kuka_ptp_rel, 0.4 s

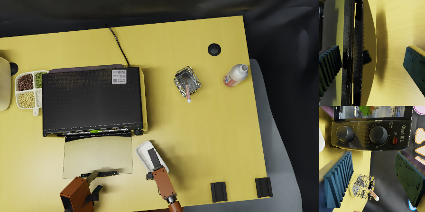R joints 106 -67 -144 -108 -16 32 -46, 380 -49 157, 78 56 -27, 22 15 96, 44. L joints -44 -91 141 -126 46 53 40, 232 143 66, 61 -27 -74, -79 -24 -56, 66. Camera 427 -65 1100, 14 3 -99, 20 -98 0

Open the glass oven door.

R: PTP_REL {A1 0.63, A2 -6.79, A3 -2.42, A4 9.44, A5 -5.76, A6 -10.32, A7 1.67}
R: GRIP(34.1)
L: PTP_REL {A1 -0.08, A2 1.45, A3 -1.21, A4 0.96, A5 -3.03, A6 -0.36, A7 -0.97}
L: GRIP(66.3)
